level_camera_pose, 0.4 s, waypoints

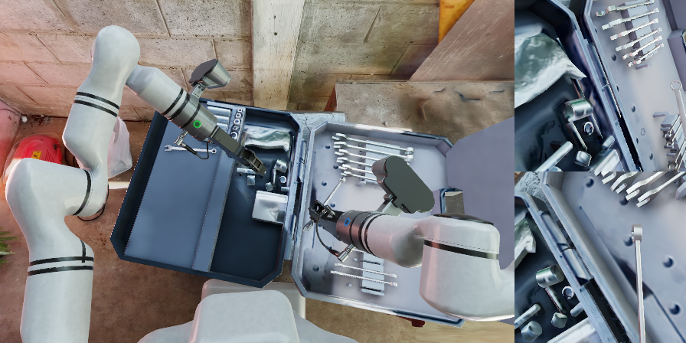R 129 579 100, -21 94 27, 70 34 -63, 3. L 8 565 204, 67 68 -30, 53 -72 -46, 17. Camera 705, 1 94 33, 100 -1 0
R532645275479594527570534437003 L502641301567568470553428454017

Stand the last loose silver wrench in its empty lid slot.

R539648263499599513542512410000 L486646300542586471544452424016
